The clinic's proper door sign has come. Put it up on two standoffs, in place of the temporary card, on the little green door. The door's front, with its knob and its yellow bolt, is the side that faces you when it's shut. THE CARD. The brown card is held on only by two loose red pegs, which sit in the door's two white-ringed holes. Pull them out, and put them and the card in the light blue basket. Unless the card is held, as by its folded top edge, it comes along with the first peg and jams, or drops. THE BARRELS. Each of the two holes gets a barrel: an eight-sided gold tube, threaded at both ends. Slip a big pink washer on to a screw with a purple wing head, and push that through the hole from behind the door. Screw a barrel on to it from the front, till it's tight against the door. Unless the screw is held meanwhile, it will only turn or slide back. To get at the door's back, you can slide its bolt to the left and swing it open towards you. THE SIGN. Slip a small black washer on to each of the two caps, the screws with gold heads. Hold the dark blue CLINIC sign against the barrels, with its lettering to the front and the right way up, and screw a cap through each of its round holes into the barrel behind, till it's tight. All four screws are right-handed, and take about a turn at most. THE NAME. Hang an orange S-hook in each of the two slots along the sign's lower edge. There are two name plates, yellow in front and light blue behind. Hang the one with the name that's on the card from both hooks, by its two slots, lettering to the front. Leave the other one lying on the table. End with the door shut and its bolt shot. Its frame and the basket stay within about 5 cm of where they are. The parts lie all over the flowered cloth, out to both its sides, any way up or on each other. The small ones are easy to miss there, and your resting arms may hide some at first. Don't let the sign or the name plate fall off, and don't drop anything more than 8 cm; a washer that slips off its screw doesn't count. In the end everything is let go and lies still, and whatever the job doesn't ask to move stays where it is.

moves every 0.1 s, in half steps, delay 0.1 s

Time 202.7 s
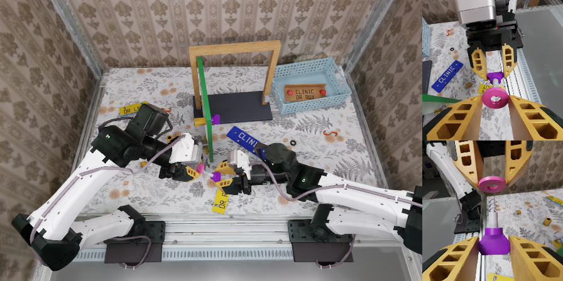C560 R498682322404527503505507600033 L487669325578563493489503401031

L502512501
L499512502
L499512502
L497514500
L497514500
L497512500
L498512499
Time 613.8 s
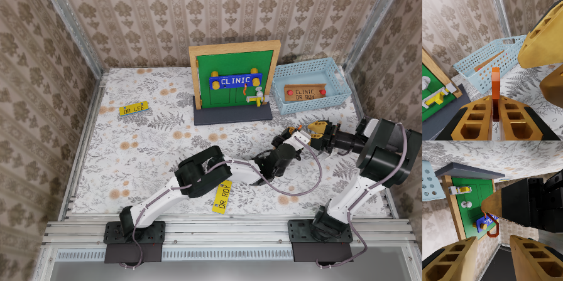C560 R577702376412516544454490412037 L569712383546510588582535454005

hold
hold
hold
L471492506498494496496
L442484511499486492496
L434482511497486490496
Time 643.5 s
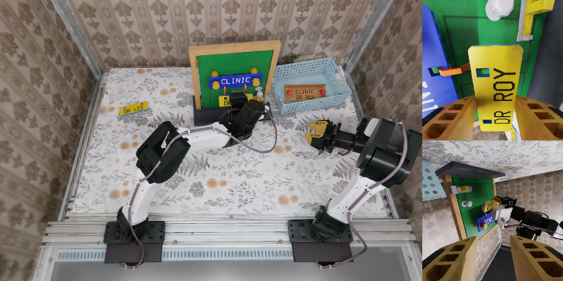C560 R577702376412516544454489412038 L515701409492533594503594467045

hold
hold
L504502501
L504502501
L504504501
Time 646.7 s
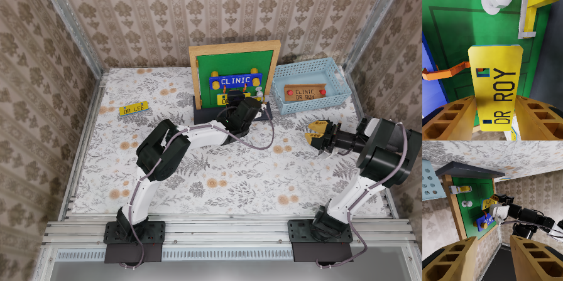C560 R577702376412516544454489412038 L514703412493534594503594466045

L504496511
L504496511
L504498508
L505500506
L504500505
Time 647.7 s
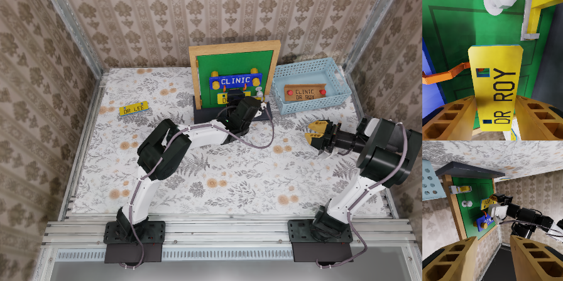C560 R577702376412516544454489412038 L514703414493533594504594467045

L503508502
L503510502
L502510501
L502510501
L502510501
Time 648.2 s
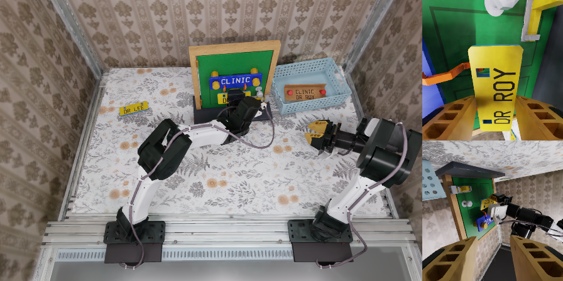C560 R577702376412516544454489412038 L514703414494533594504594467045

L502510501
L502510501
L500510500
L500508500
L498508499
L498508499
L498510499
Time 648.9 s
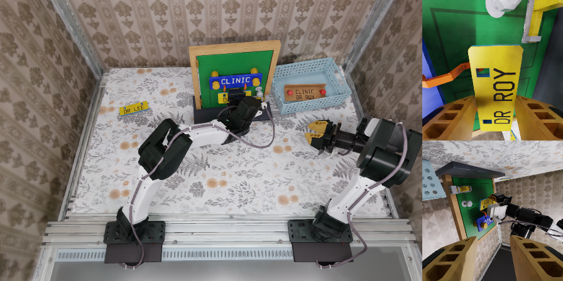C560 R577702376412516544454489412038 L515703414494532594505595468045

L498510499
L498508496
L498508496
L498508496
L498508496
L498508496
L498508496
L497508498
L498506496
L500506497
L498506499
L497506498
L497506498
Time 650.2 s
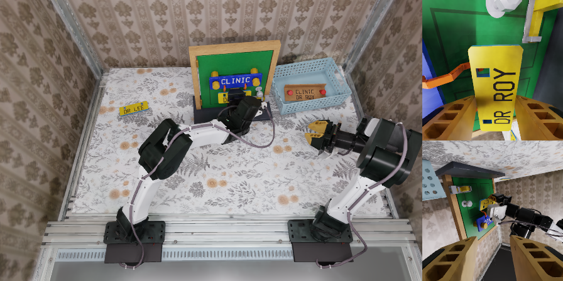C560 R577702376412516544454489412038 L515703414494533594505595468045

L497506498
L497506498
L498504496
L501504496
L501502496
L501502496
L502502494
L502500494498500503490
L502500494
L501500496496500502490
L500498490
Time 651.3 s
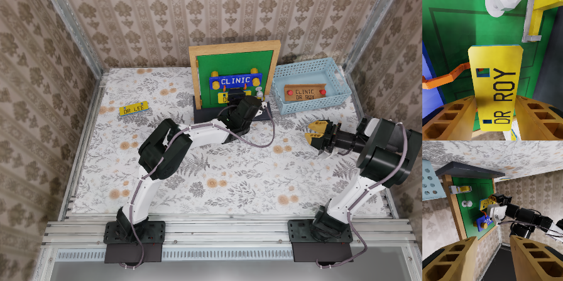C560 R577702376412516544454489412038 L515703414493533594504594467045

L502498484
L503496480
L500494477
L500492473
L500492470
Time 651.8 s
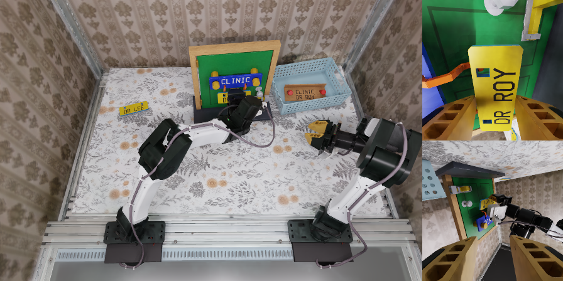C560 R577702376412516544454489412038 L514703414492534594503594466045

L499490467
L501488466
L501488471
L501488476
L500488480
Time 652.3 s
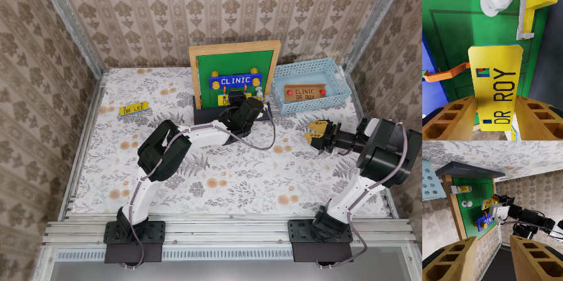C560 R577702376412516544454489412038 L515703412492535593502594465045

L500488480
L502488481
L502488481
L502490484
L500490490
L501492496
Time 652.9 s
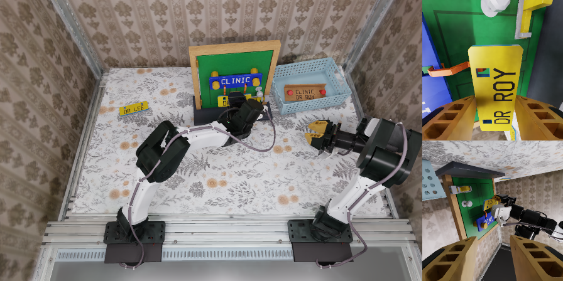C560 R577702376412516544454489412038 L514702410492535593503594465045

L501494498
L500494500
L500494500
L500494500
L500496500
L500496500
L500496500
L500496500
L502496501
L500496503
L500496503
L500496503
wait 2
L500496503
L499496504
L499496504
L499494504
L501492506
L500492507
L501490508
L501490508
L500490510
L502490511
L502490511
L502492511
L503494510
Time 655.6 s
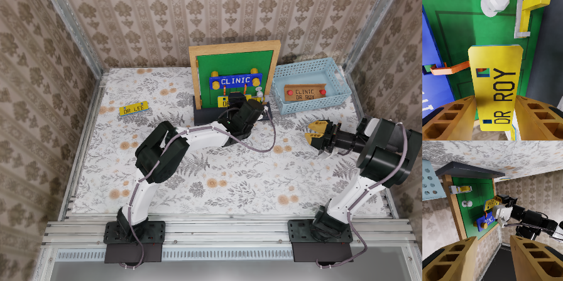C560 R577702376412516544454489412038 L514702409492536593502593464045

L504494508
L507494508
L505494506
L505494506
L504490508504498495490
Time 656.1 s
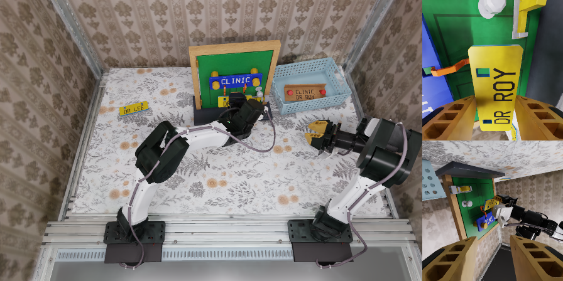C560 R577702376412516544454489412038 L515702409493537593500593463045

L502492507504498495490
L501496506
L498502503
L498504503
L498504503
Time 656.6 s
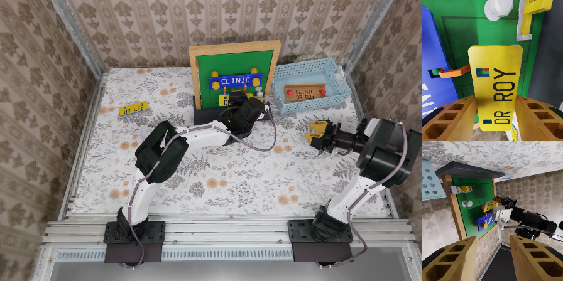C560 R577702376412516544454489412038 L515700409493536593501593464045

hold
hold
hold
hold
hold
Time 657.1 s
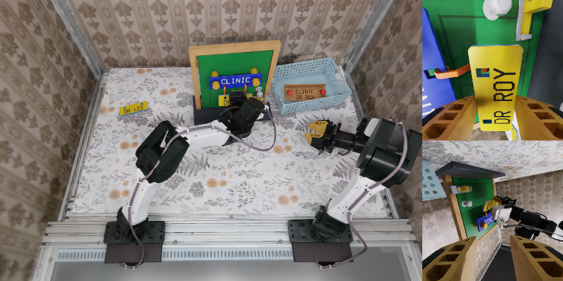C560 R577702376412516544454489412038 L515701410493536593501593464045

hold
hold
L499502502
L498504503
L498504503
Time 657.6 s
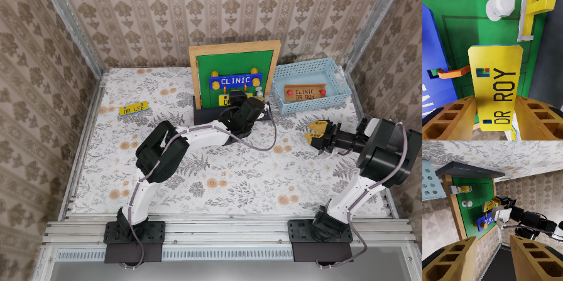C560 R577702376412516544454489412038 L515701410493535593502594465045

L496502505
L499502504
L499500504
L501500506
L501500506
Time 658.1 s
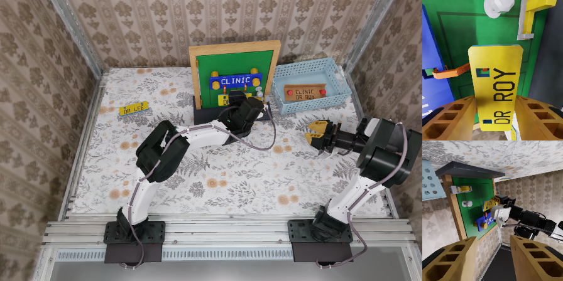C560 R577702376412516544454489412038 L515701410493535593502594465045

L502498507
L504498505
L505496506
L505494506
L504494508
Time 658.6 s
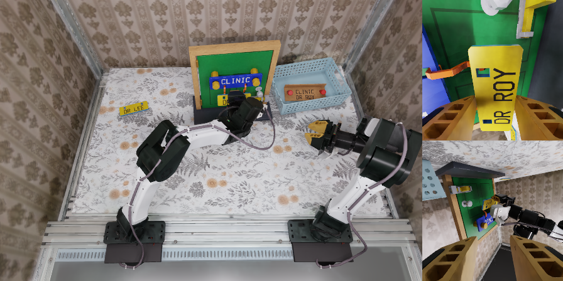C560 R577702376412516544454489412038 L514702411492536593502593464045

L506492509
L506492509
L507494510
L508494509
L509494512
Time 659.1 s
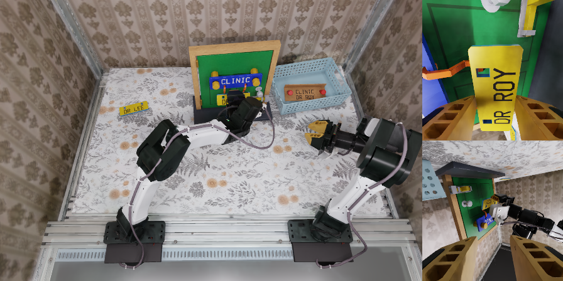C560 R577702376412516544454489412038 L514703412491535593503594465045

L509494512
L509494512
L508496509
L510496507
L509498504
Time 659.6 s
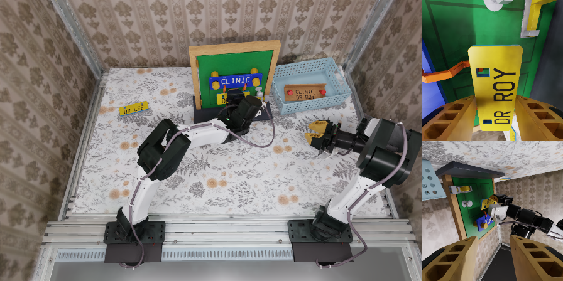C560 R577702376412516544454489412038 L513703413491535593504594465045

L509500504
L509500504
L509502504
L508504503
L508504503
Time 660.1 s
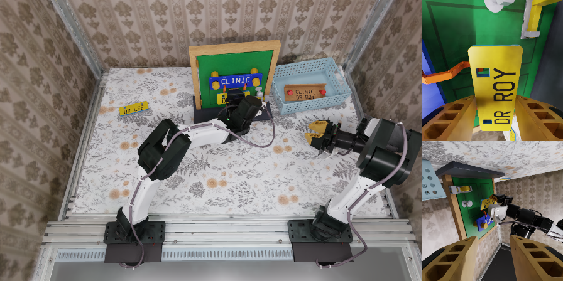C560 R577702376412516544454489412038 L514703413491535593505594466045

L508506503499504504490
L508508503499504504490
L506508502498504506490
L504508501496504505490
L504508501495504506490
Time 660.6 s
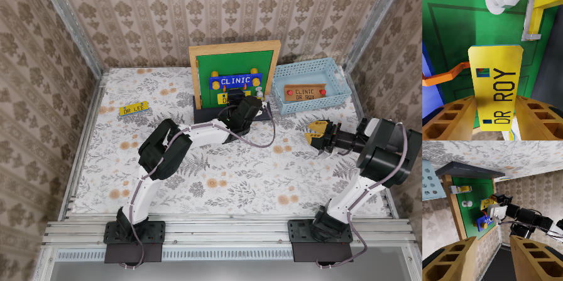C560 R577702376412516544454489412038 L514703414492534594506594467045

L503508500495504506490
L504508501495504506490
L503508500495504506490
L503508500495504506490
L501508498496504505490
L500508497496502505490
L500508497
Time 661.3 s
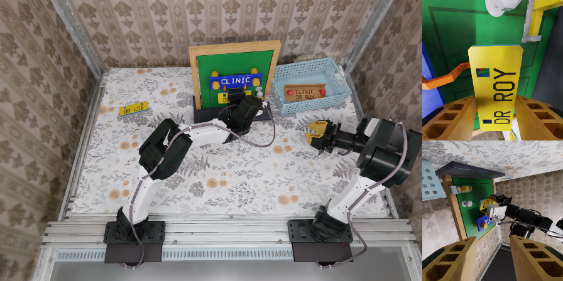C560 R577702376412516544454489412038 L515703414492534594505594467045

L500508497
L500508497
L500508497
L500508497
L500508497
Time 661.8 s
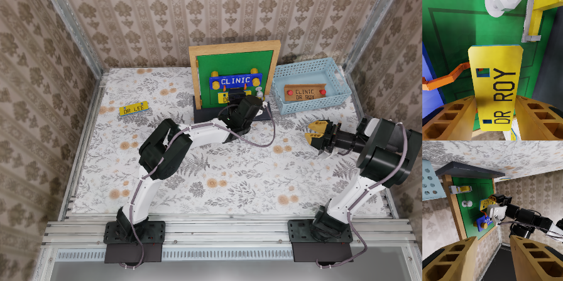C560 R577702376412516544454489412038 L515703414493534594504594466045

L500508497
L500508497
L500508497
L500508497
L500508497
L500508497
L500508497
L500508497
L500508497
L498506499
L498506499
L500506497
L504504495
L502502497
L501502498500502500490
L498502499
hold
L500502497502500501490
L500502497
L499500492
L500500487
L500498483
L501496478
L501494476
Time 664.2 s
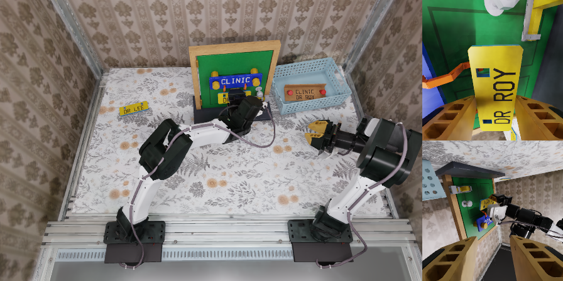C560 R577702376412516544454489412038 L515703414492533594504594467045

L500492473
L501488471
L503488470
L502488474
L502488477
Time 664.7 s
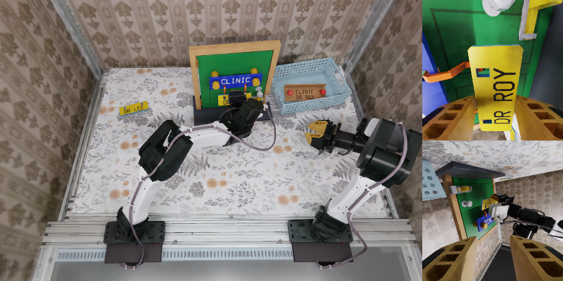C560 R577702376412516544454489412038 L515703412491532594503595468045

L502488481
L502488481
L502488481
L502488481
L502488481
L502488481
L503488480
L506486479
L504488481
L506486482
L506486482
L508486483
L505486486
L504486488
L504486488
L504486488
L504486488
L504486491
L504486491
L504488491
L505488494
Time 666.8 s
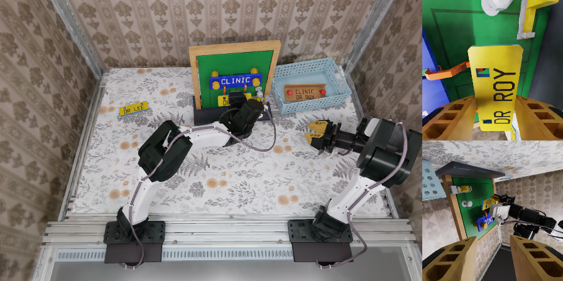C560 R577702376412516544454489412038 L515703411491533594503594467045

L504488495
L504490498
L503492500
L503492500
L502484504505498496490
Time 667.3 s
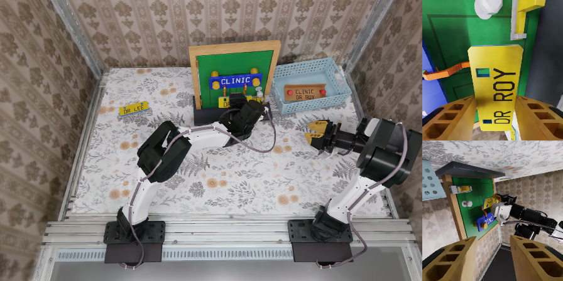C560 R577702376412516544454489412038 L515705409493537593499593463045

L500464517512494491490
L497460520513494490490
L497460520513494490490
L500462517513494490490
L502464514512494491490
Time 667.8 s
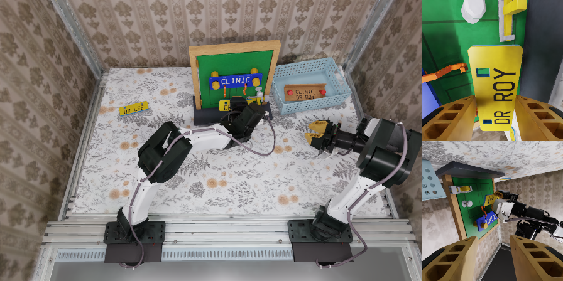C560 R577702376412516544454489412038 L516706407494538592498592461045

L500468513510496493490
L498478509506496495490
L498490503
L496496502
L496498502
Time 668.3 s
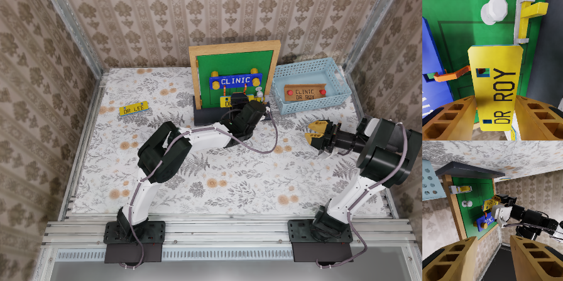C560 R577702376412516544454489412038 L517702409493534594502594466045

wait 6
L498498499
L496496502
L495494504
L494492505
L495494504
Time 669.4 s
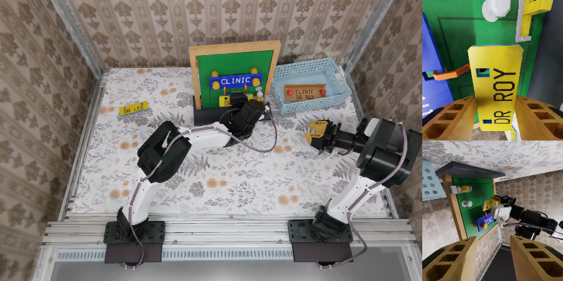C560 R577702376412516544454489412038 L516702410493534594502594466045

L498494503
hold
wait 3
L500498503
hold
L500504503
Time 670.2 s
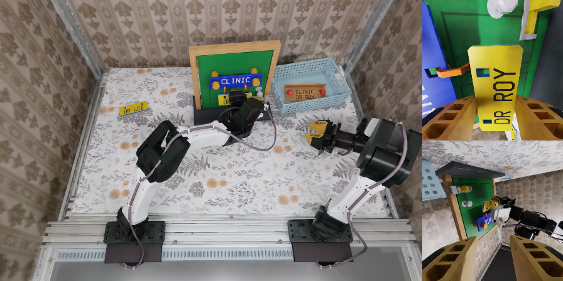C560 R577702376412516544454489412038 L515701411492533594503594467045

L502506501
L502506501
L503506502
L502506504
L499508504
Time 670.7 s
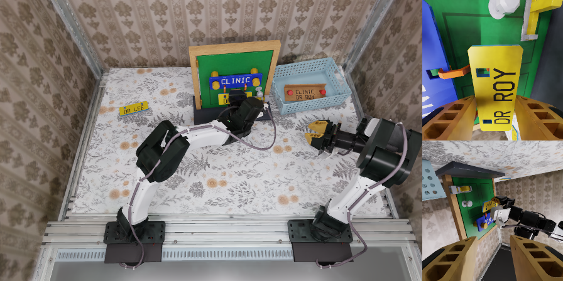C560 R577702376412516544454489412038 L515700411493534594503594467045

L499512504
L500514503
L500514503
L502514504
L502514504
L501514506
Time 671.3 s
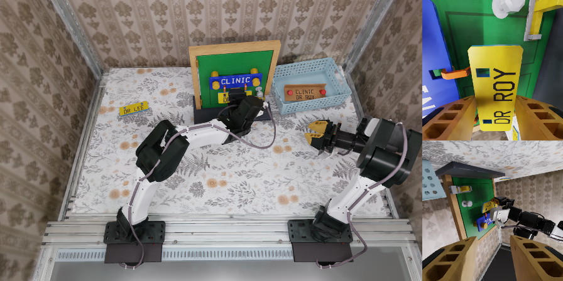C560 R577702376412516544454489412038 L515699412493533594503594467045

L501518506
L501520506
L502520507
L501520508
L501522508
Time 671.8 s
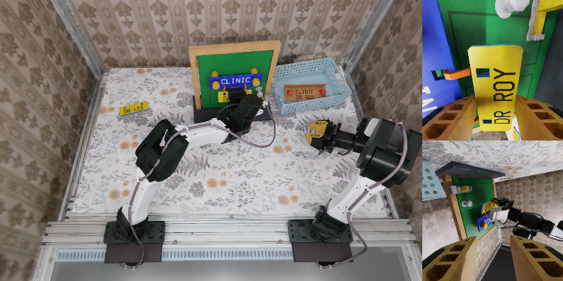C560 R577702376412516544454489412038 L515699413493533594504594467045

L501526508
L500526510
L500528510
L500528510
L500530510
L501532508
L500532510
L500534510
L500536510
L500536510
L500538510
L500540510
L500540510
L500540510
L501540508
L500540510
L501538508
L501530506
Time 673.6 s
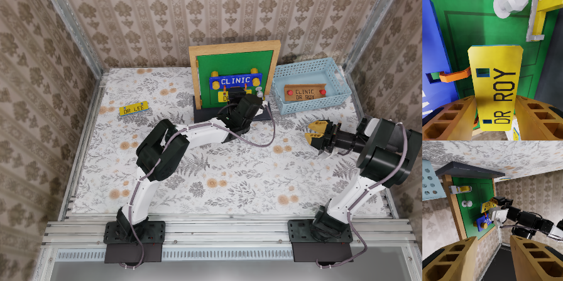C560 R577702376412516544454489412038 L515700414493534594503594466045

L504516501
L507502498
L506498495
L506500495
L504500495
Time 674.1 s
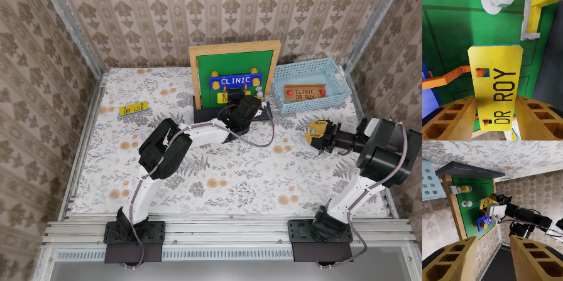C560 R577702376412516544454489412038 L514703415492534594503594466045

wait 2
L501502498507500500490
L501504498516500502490
L501506498520500503490
L497508498525498504490
L496510495526496505490
L495510494526496505490
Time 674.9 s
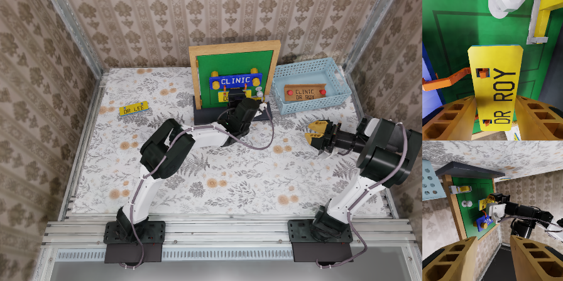C560 R577702376412516544454489412038 L515703416494525597503597475045

L493510492526496505490
L493506492528496503490
L493504492520496503490
L493504490513496502490
L494504488506496502490
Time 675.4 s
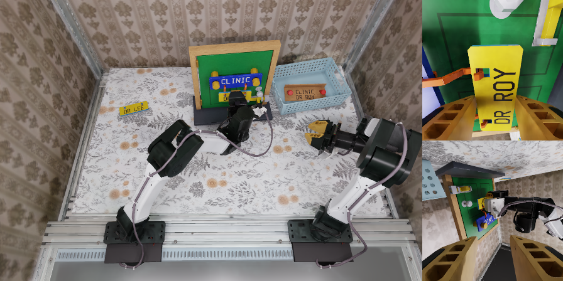C560 R577702376412516544454489412038 L515704416493510599502600490045

L494508488
L494514488
L494518488
L494518491
L496512495
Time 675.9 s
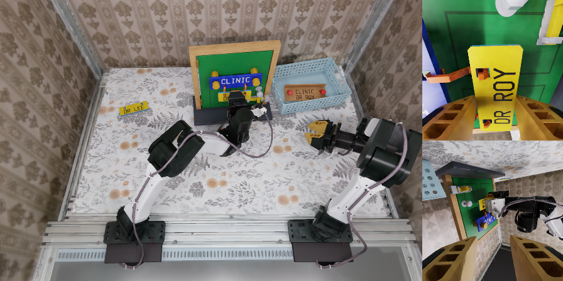C560 R577702376412516544454489412038 L515703415492507599502600493045

L497508498
L498506499
L498504499
hold
hold
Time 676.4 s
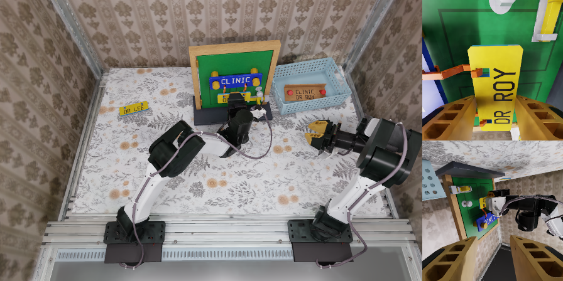C560 R577702376412516544454489412038 L514704415491508599501600492045

hold
hold
L502500501500500500518
L500500500500500500518
L500500500500500500517
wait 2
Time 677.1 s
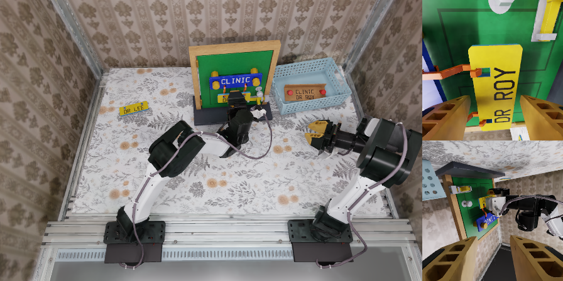C560 R577702376412516544454489412038 L514704415491508599501600492061

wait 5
L504498471
L507496440
L509492422
L507472438
L500442453507498488500
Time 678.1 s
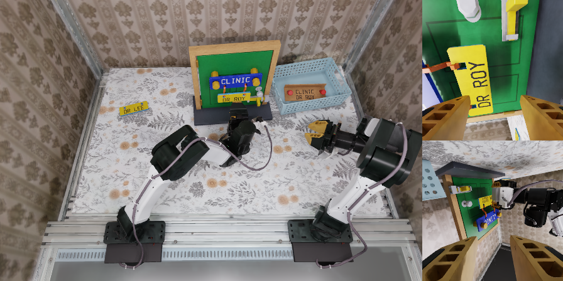C560 R577702376412516544454489412038 L516712405493512599494599488061

L493424465510494483500
L493424465509494482500
L494434468509494482500
L498446469506496485500
L494452475505496486500
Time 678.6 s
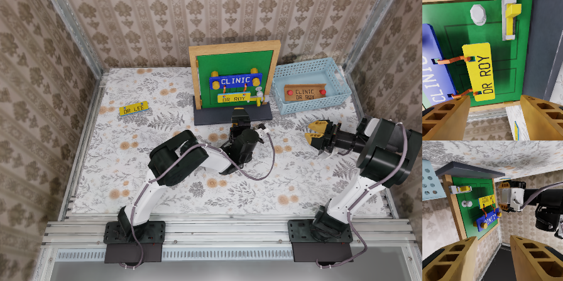C560 R577702376412516544454489412038 L517709398493511599495599489061

L493450480507496488500
L493448482507496488500
L496446482507498488500
L496446482505498486500
L494446488506498485500
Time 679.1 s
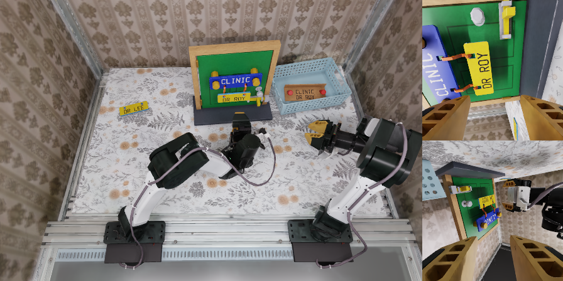C560 R577702376412516544454489412038 L517709394492511599495599489061

L495448494506496485500
L494452498505496486500
L494454498504498488500
L496454499504498488500
L496454499506498489500
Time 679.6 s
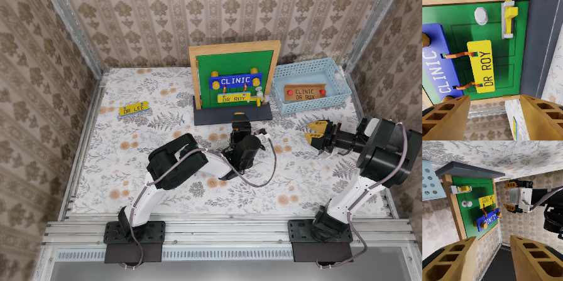C560 R577702376412516544454489412038 L517708393492510599496599490061

L496460499504498491500
L497478498
L498494499
L500506500
L500508500
